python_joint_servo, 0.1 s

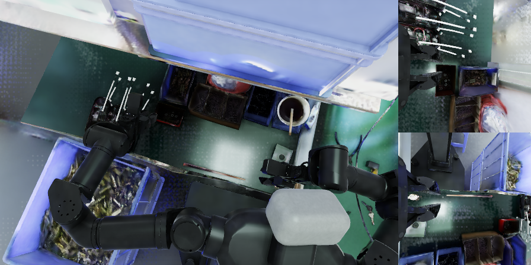R joints -57 -33 64 -137 -78 89 -8, 236 15 172, -1 40 -91, 100 3 0, 23. L joints 76 70 56 -110 85 34 3, 363 513 126, 56 -8 -82, -2 -100 8, 23. Camera 77 228 1367, 21 5 -98, 27 -96 0
right.servo_j([-0.996, -0.576, 1.111, -2.390, -1.355, 1.559, -0.134])
right.gripper.move(0.023)
left.servo_j([1.322, 1.229, 0.977, -1.929, 1.490, 0.592, 0.050])
left.gripper.move(0.023)

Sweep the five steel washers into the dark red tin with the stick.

right.gripper.move(0.026)
left.servo_j([1.325, 1.226, 0.979, -1.931, 1.488, 0.596, 0.052])
left.gripper.move(0.024)
